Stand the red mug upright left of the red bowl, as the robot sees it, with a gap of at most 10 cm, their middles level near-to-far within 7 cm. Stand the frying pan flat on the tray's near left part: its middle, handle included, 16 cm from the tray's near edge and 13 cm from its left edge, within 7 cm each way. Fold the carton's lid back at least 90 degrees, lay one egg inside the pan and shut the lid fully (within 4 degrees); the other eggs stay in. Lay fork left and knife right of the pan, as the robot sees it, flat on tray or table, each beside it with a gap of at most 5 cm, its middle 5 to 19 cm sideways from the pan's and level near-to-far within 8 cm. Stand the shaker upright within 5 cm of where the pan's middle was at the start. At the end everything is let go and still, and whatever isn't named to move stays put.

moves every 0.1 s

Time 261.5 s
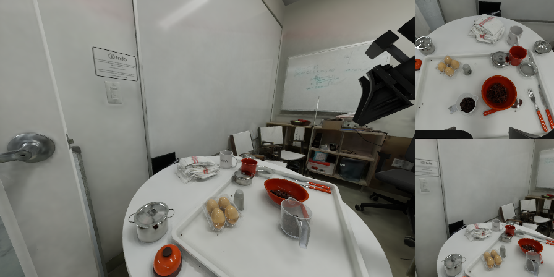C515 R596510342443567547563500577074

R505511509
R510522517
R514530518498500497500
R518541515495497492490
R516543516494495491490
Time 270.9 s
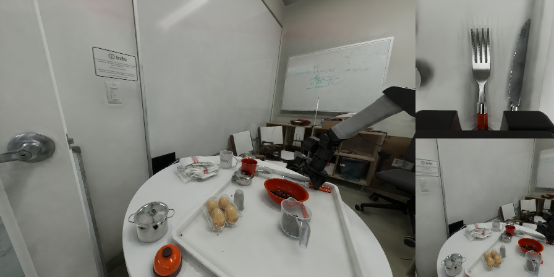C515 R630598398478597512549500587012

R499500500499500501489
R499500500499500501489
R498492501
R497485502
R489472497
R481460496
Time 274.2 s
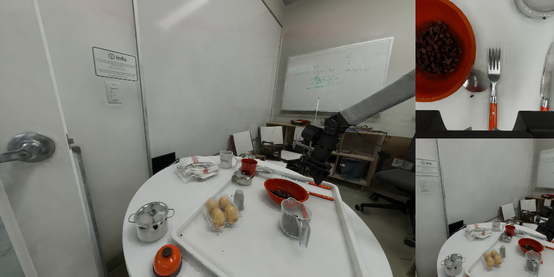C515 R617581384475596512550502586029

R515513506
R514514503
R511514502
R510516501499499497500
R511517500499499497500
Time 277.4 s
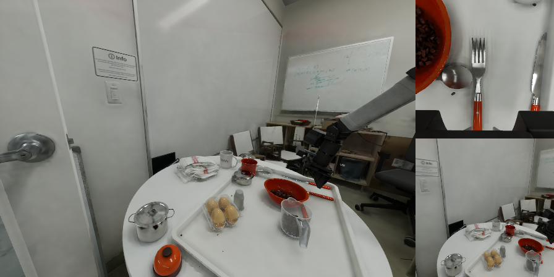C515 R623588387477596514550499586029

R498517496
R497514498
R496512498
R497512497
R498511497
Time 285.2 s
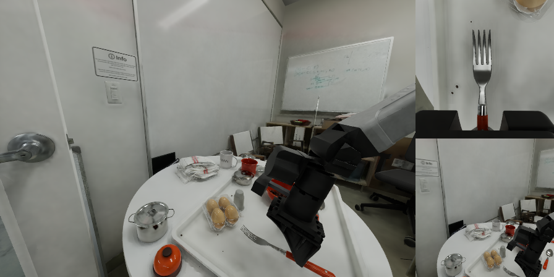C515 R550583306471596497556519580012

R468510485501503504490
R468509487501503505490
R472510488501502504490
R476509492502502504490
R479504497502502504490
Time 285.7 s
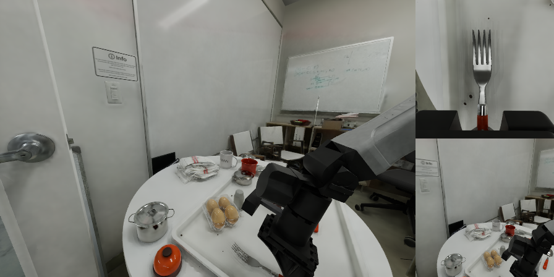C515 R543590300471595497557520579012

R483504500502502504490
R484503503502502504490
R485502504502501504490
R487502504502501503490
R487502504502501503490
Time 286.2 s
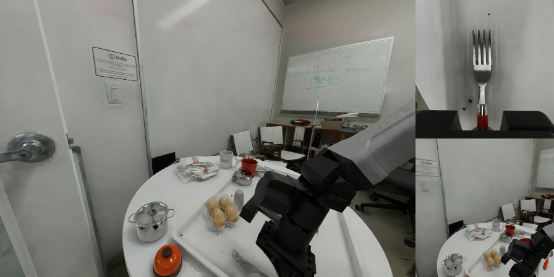C515 R542594299471596497558521579012

R486500504503501504490
R486499504503500504490
R487500504502500504490
R489501503502500503490
R489502503502500503490
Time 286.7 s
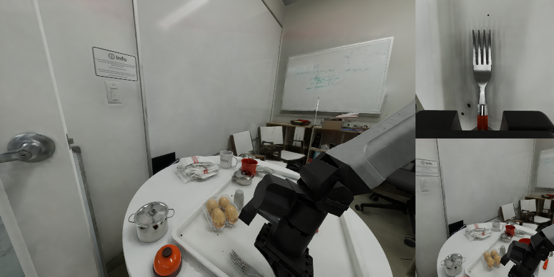C515 R542596299470595497558521579012

R490500503502500503490
R489498503502500503490
R490497503502500503490
R490497503502500503490
R490497502502500502490
R491497502
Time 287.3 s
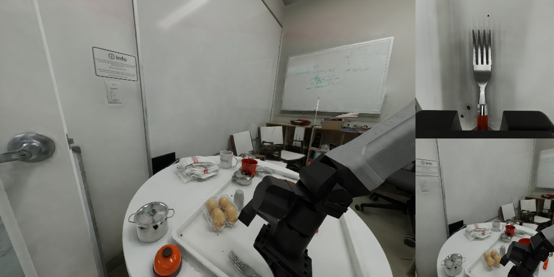C515 R541597300469595498558521579012

R491497502
R494496502
R497498501
hold
hold
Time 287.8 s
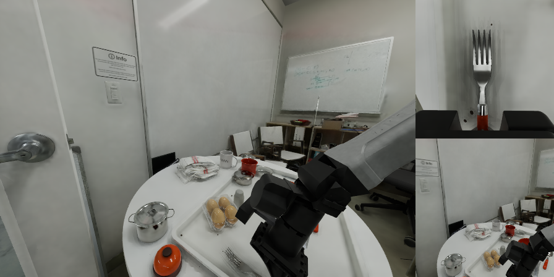C515 R539596300467595499558521579012

hold
R500500500500500500516
R500500500500500500516
R500500500500500500515
hold
hold
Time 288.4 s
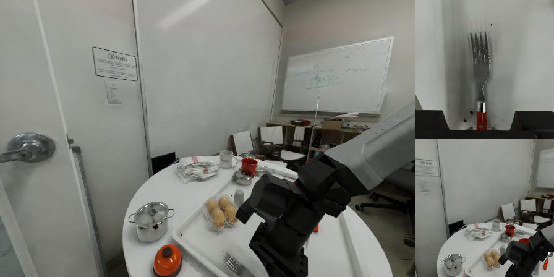C515 R539596300467595499558521579026

hold
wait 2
R500493500
R499486500
R498474502500503501500
R496462503500506502500
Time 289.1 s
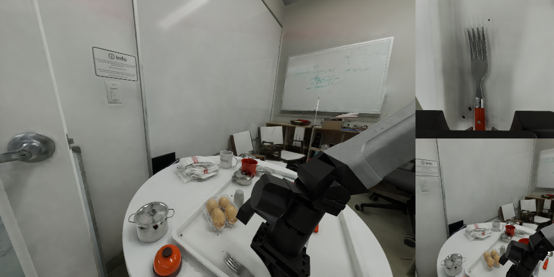C515 R541595300472596499559519578026

R501454511499514504500
R503445520500520507500
R510443525500525508500
R518451530500528506500
R524461531499530504500
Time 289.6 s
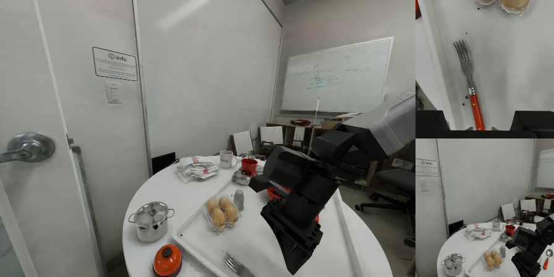C515 R546581305469595505575521562026

R526466529499529503500
R527468528499529503500
R528468529499529504500
R530471530499529504500
R532475530499529504500
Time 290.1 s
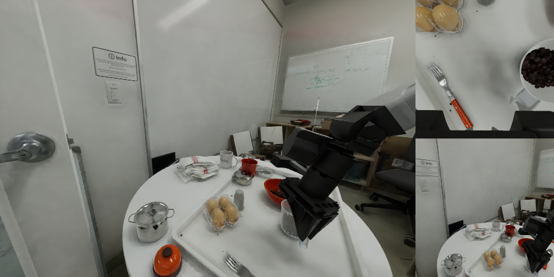C515 R557573315472595514592522533026

R533480530499529504500
R533483530499529504500
R533486531499529504500
R533488531500529504500
R534489530500528504500
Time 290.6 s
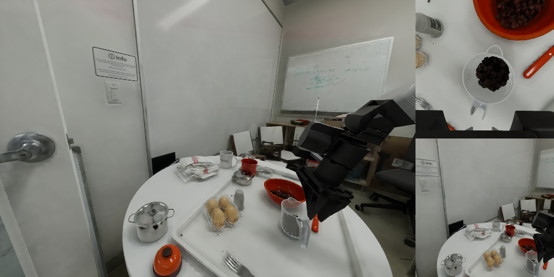C515 R570571326478595521597523498026

R534490529500528504500
R534491529500528504500
R534492530500528504500
R534497529500528504500
R534500528500528504500
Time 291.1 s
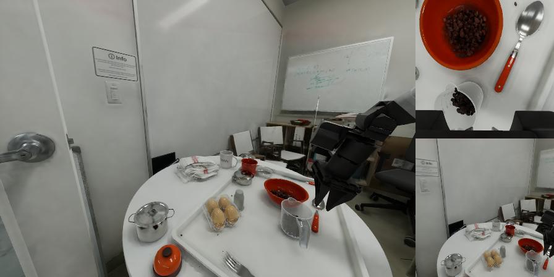C515 R583571337485596525591523465026

R529510522500527503500
R523515517500525503500
R516513510501520503500
R513516505500515501500
R511519502499511500500
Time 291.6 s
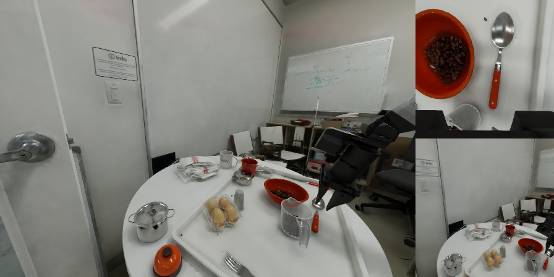C515 R588576342488595530579527445026

R511520501499508499500
R512519499498506499500
R511516499499505499500
R510514499499505499500
R510513499499505499500
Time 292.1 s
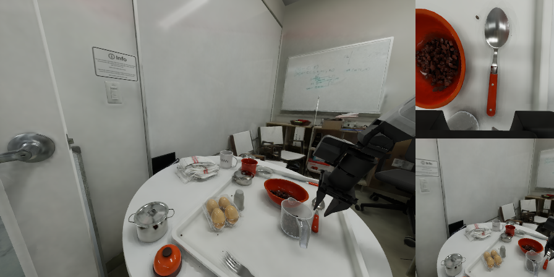C515 R588582343490595530576527441026

R510513499499505499500
R510513498499504499500
R510510498499503499500
R510507498499503499500
R509504498
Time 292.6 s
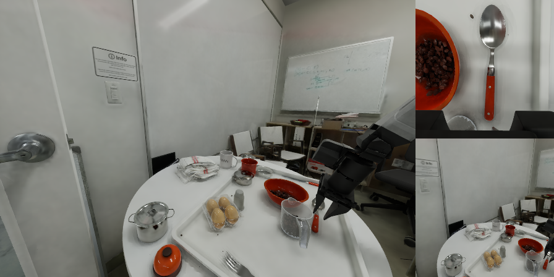C515 R588584343491595530575526439026

R509504498
R509504498
R509504498
R507502499
R504500501
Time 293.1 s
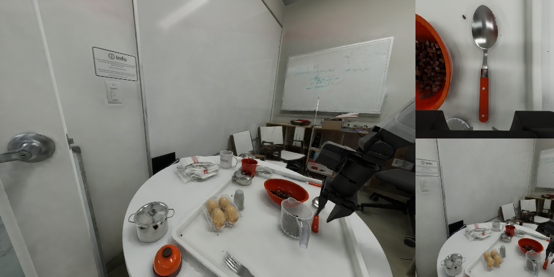C515 R590586342492595529574525438026

R501498502
R500498502
R500497501
R499497501
R499498501
R499497501
R499497501
R499497501
R499497501
R499498501
R499498501
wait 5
R497509501
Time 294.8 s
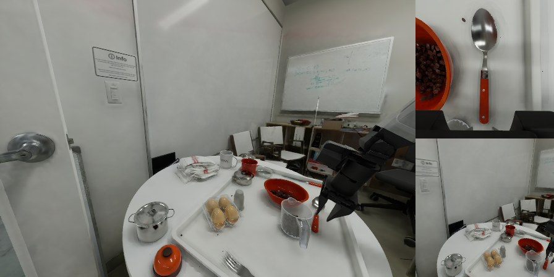C515 R590585343492595530573526437026

R495516501
R497518499
R501525496498500497500
R501525496498500497500
R501525496498500497500
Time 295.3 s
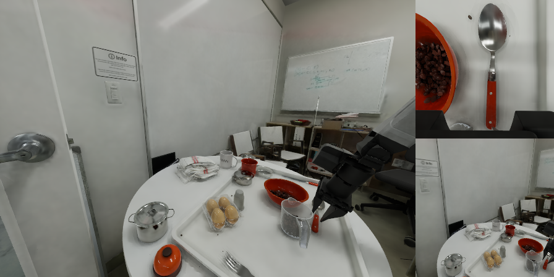C515 R588589344489594532572530438026

R502523495497500496500
R502521495497500497500
R500519497498500497500
R499519498
R499519498
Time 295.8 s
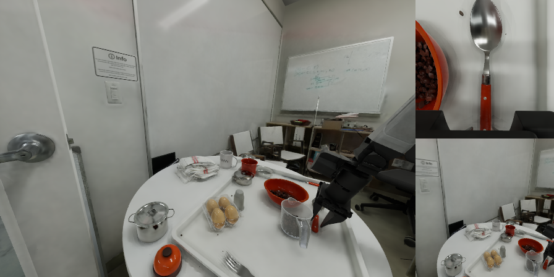C515 R589593344491595531573527437026

R498516498
R498512498
R497510499
R497509499
R497509499
R497509499
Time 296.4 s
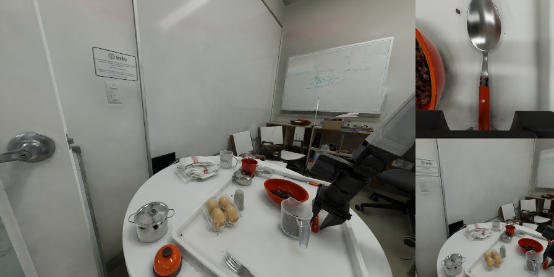C515 R589595344492595530573526437026

R498507499
R498504499
R498501500
hold
hold
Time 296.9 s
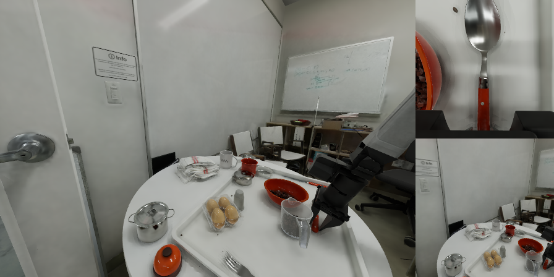C515 R588597344492595530573526437026

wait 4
R500501499500500500493
R500502500500500500493
R500502500500500500477
R501502499500500500483
R501501499500500500486
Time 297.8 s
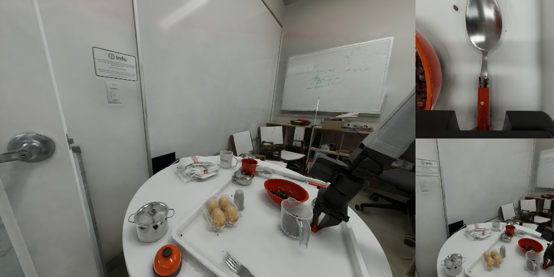C515 R588597344492595530573526437014

R501501499500500500487
R502501499499500500487
R502498500500500500490
R502494500500499501490
R504493504502495503490
R506492507504492505490
R509492509505488508490
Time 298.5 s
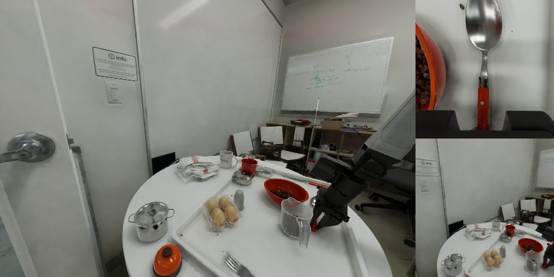C515 R588597345486594532574531441014

R511491513506486509490
R514492513506484508490
R514492511506482508490
R512493509506482508490
R510494506504482508490
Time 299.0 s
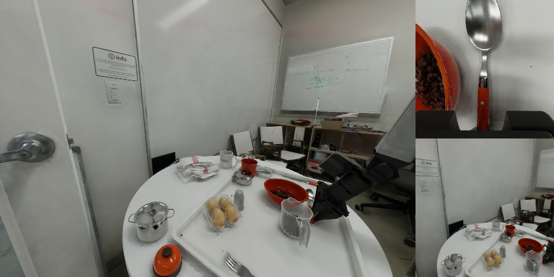C515 R591596353470587539577546456014

R506495500502485506490
R505497497501486505490
R506499495500487505490
R504501496499490504490
R503503495498493502490
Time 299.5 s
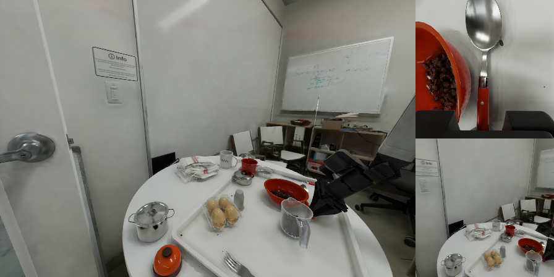C515 R592595355460583538578553468014

R499504493498495501490
R497502496499496501490
R497500498499497501490
R496499499500497501490
R496497500500497502490
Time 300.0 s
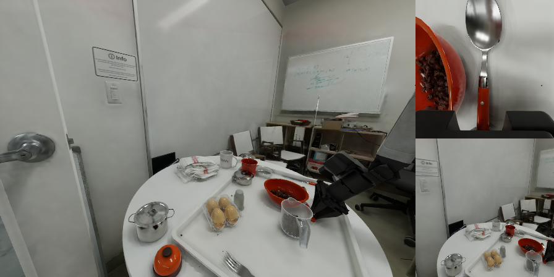C515 R592596354460584536579552468014

R497498500500497501490
R497498500
R497497500
R497498500
R499499499
hold
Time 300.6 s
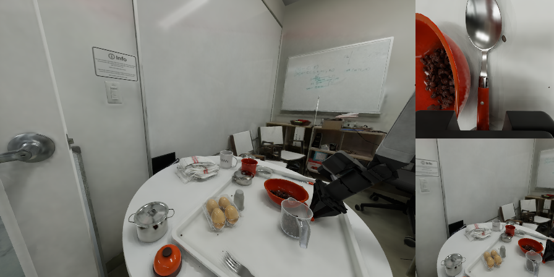C515 R591595354458583535579553470014

hold
hold
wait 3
R500499500500501500514
R500499500500501500511
R500499501500501500511
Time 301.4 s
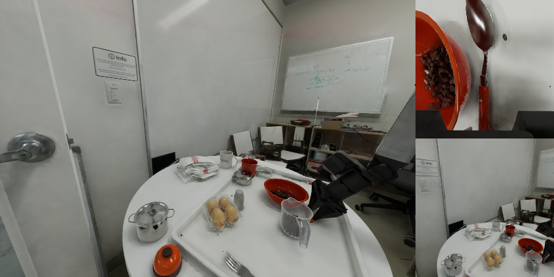C515 R591595354457584535579553470026

hold
hold
hold
hold
R502496500
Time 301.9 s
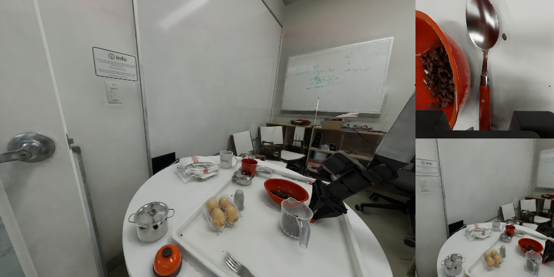C515 R591596353458584534580553470024

R502492500501501501500
R503482499503501503500
R504473499505501504500
R504462500507501506500
R502456503509501507500
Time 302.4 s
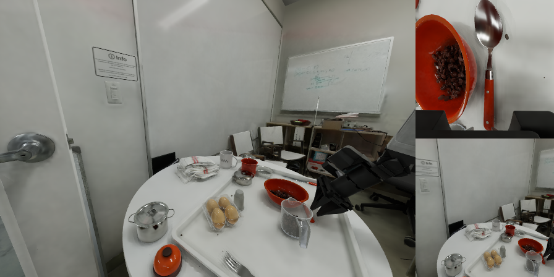C515 R592588352455581538578556472024

R502454505508499505500
R502456508507497502500
R502465516509490498500
R499471525513484496500
R495477533516480495500
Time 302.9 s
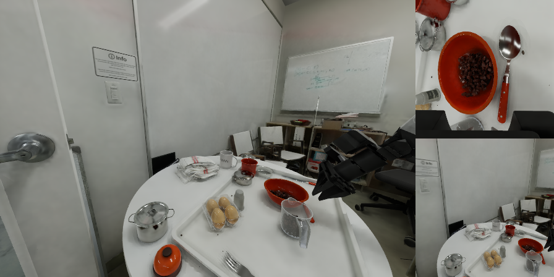C515 R593576356454579541581556483024

R494481533517477494500
R495488531516475493500
R497496529515475492500
R499502526513475491500
R499504526513475491500
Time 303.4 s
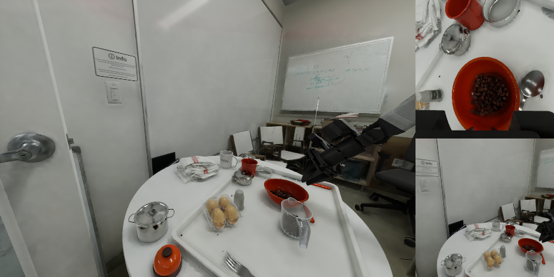C515 R591571369449575542586549516024

R498502528514474491505
R498501529514474491505
R498501528514474491500
R498502529515475492500
R498502529515475492500
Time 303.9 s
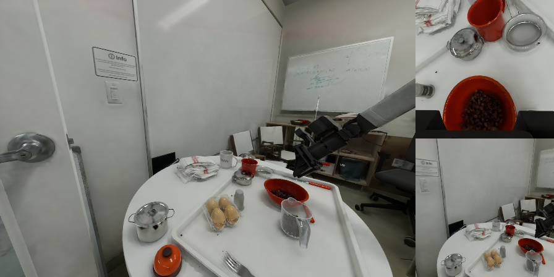C515 R589571380446575539581534547029

R499503529514475491500
R499503529514475491500
R498502530515475492500
R499502531515475492500
R499503531514475492500
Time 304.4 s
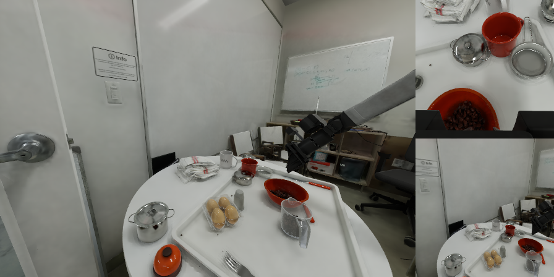C515 R588571391444575535567516573029

R499505531514475492500
R498506531515475492500
R499508530515475492500
R499509530515475492500
R499511531515475492500
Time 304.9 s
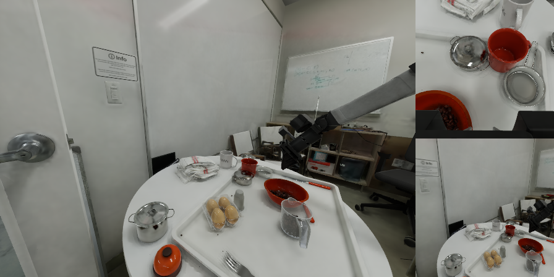C515 R587572402443576531544496590029

R499512531515475492500
R499514531514475492500
R499516529514476492500
R500513522511482494500
R501514517508487496500
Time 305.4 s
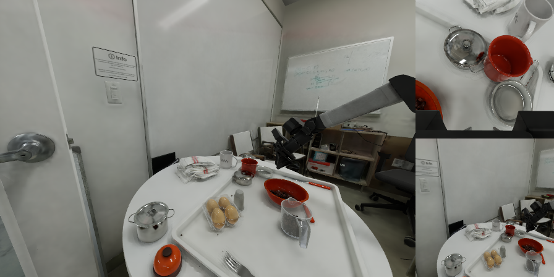C515 R586576412443577528519479596029

R501514516505491498500
R501514516503493499500
R502515513502495499500
R502514511501496500500
R501513510501496500500
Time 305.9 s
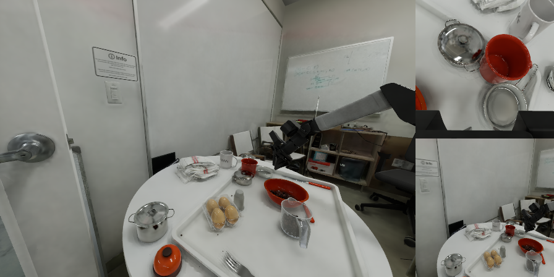C515 R586579416443577528512475596029

R501512509501497500500
R502512510501497500500
R502512508
R503511507
R503509504
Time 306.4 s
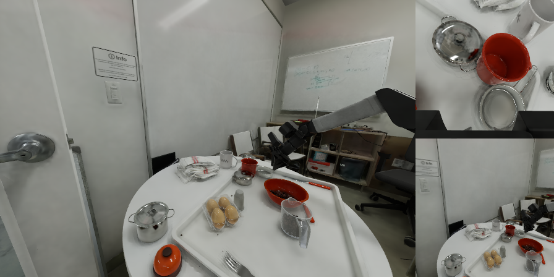C515 R585581419443577528510473596029

R503508503
R502507502
R502507502
R502507502
R503507502
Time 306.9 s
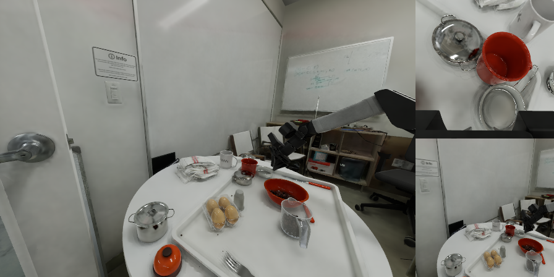C515 R586582419442577527509473596029

R502505501
R501502501
hold
R498498501
hold
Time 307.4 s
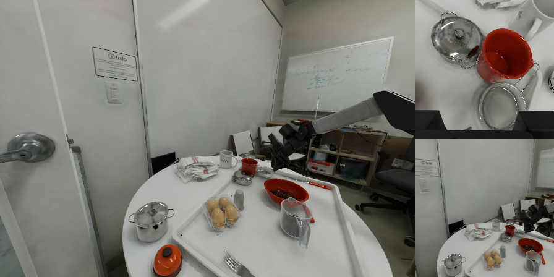C515 R586583420442577527509474596029

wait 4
R500501499
hold
hold
R500501499
hold
hold
R494507499
R488512499
R485518501
